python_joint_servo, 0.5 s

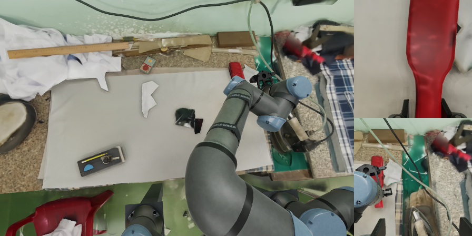R joints -73 -53 -112 -77 81 15, 376 -371 435, 50 -1 -87, -1 -100 1, 88. L joints -129 -130 -84 -53 101 -51, 504 -207 35, 17 12 -98, 22 -97 -8, 39. Camera 268 184 850, 21 -6 -98, -8 -100 4
right.servo_j([-1.265, -0.923, -1.951, -1.337, 1.409, 0.269])
right.gripper.move(0.088)
left.servo_j([-2.254, -2.262, -1.461, -0.932, 1.771, -0.898])
left.gripper.move(0.039)

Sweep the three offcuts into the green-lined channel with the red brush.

left.servo_j([-2.354, -2.452, -1.103, -1.107, 1.777, -0.914])
left.gripper.move(0.000)
